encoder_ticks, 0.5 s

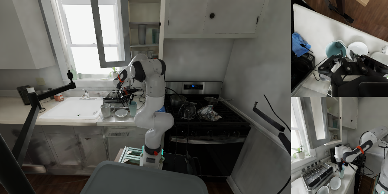R joints 7 -4 33 -128 -7 124 14, 408 309 158, 7 -10 -99, -50 86 -12, 35. Camera -655 -66 705, 90 17 -39, 18 -98 0
2130,2007,2419,592,1967,3460,2212,35

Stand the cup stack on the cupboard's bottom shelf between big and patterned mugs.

2154,1833,2319,480,2119,3538,1948,59
